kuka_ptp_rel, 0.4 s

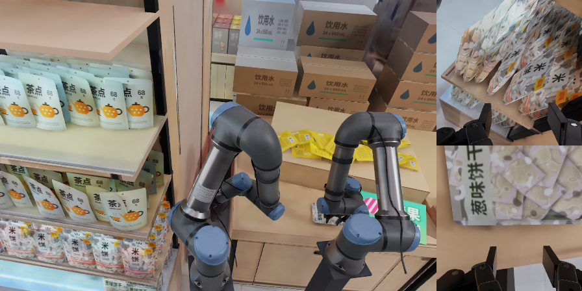R joints -97 -142 -144 17 90 13, 306 -446 -108, 0 0 -100, -36 -93 -1, 49. L joints 32 -62 136 56 62 3, 264 343 152, 11 72 -68, 93 16 32, 60. Camera -501 368 1165, 76 -14 -64, -14 -99 5

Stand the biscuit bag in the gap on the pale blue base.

R: PTP_REL {A1 0.00, A2 -3.86, A3 1.32, A4 2.43, A5 0.00, A6 -0.09}
R: GRIP(87.6)
